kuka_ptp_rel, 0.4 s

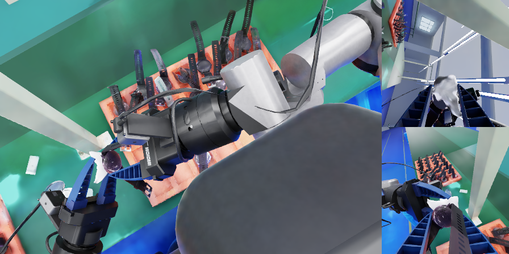R joints -56 -54 57 -143 136 -45 128, 260 107 315, 22 85 -48, 93 -34 -16, 45. L joints 32 25 0 -117 -36 -57 -84, 268 134 304, 63 -72 29, 14 47 87, 44. Camera 129 26 897, 19 -12 -97, -52 -86 0

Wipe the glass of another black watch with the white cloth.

R: PTP_REL {A1 0.03, A2 0.03, A3 -0.09, A4 -0.04, A5 -0.07, A6 -0.07, A7 -0.01}
R: GRIP(0.0)
L: PTP_REL {A1 -0.12, A2 0.20, A3 0.15, A4 0.21, A5 0.32, A6 -0.18, A7 0.10}
L: GRIP(0.0)
